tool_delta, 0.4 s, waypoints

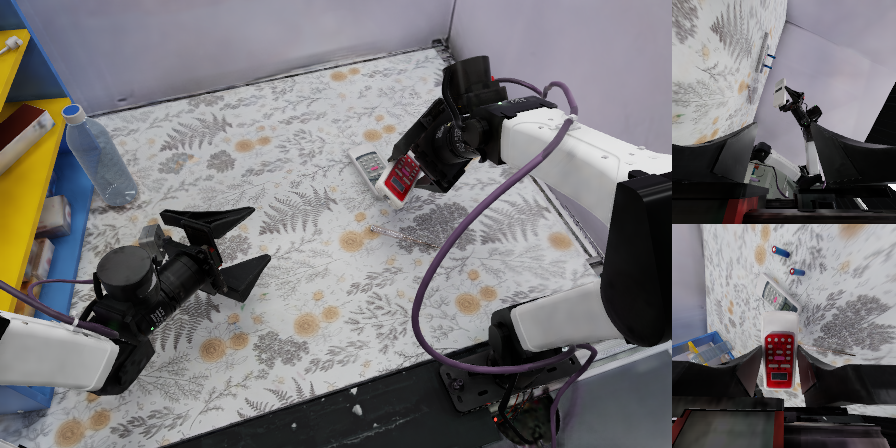R 117 584 522, -25 78 57, 70 55 -45, 55. L -124 570 378, 54 17 83, -18 -93 31, 83. Camera 702, 0 82 57, 100 0 0

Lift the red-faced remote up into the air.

R390440496548482526485 L498501503500500500501
